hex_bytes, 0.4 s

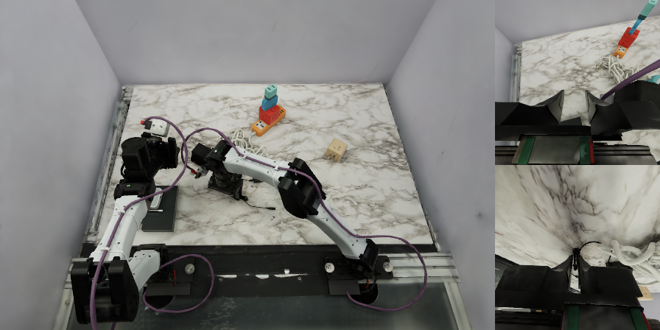R -38 945 416, 1 100 1, 38 -1 92, 12. L -241 777 504, 21 34 92, 97 0 -22, 45. Camera 960, 0 87 49, 100 0 0

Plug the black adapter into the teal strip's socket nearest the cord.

78B82C80F8007F0B1BFFF8008008008008008007F5
